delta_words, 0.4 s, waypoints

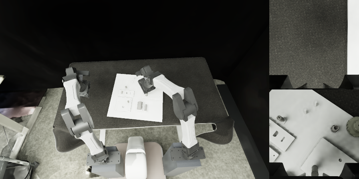R 64 926 581, -21 90 38, 87 0 49, 36. L -343 858 507, 4 93 37, 100 0 -9, 33. Camera 996, -2 84 55, 100 3 0

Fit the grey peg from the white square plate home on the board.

R left 1 down 31 away 3 tipnear 2 cw 1 tipright 1 open 1 L right 0 tipaway 0 close 1
